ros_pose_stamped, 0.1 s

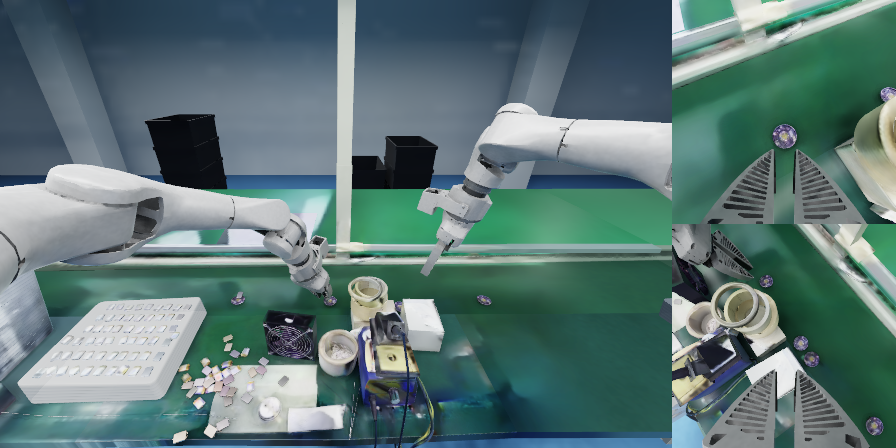R 470 -220 218, 15 22 -96, 82 -57 0, 23. L 532 65 64, 41 -21 -89, -46 -89 0, 24. Base. Camera -123 27 652, 89 0 -46, 0 -100 0
right_pose: {position: {x: 0.4697, y: -0.2204, z: 0.2178}, orientation: {x: -0.879, y: -0.458, z: -0.118, w: 0.061}}
right_gripper: {position: 0.0234}
left_pose: {position: {x: 0.5323, y: 0.0652, z: 0.0642}, orientation: {x: 0.944, y: -0.230, z: 0.230, w: 0.056}}
left_gripper: {position: 0.0242}
base: {forward: 0.0000, left: 0.0000, turn_left: 0.000}

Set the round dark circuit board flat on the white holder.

right_pose: {position: {x: 0.4696, y: -0.2205, z: 0.2178}, orientation: {x: -0.879, y: -0.459, z: -0.119, w: 0.062}}
left_pose: {position: {x: 0.5398, y: 0.0617, z: 0.0625}, orientation: {x: 0.942, y: -0.231, z: 0.238, w: 0.059}}
left_gripper: {position: 0.0255}
base: {forward: -0.0002, left: 0.0003, turn_left: 0.000}
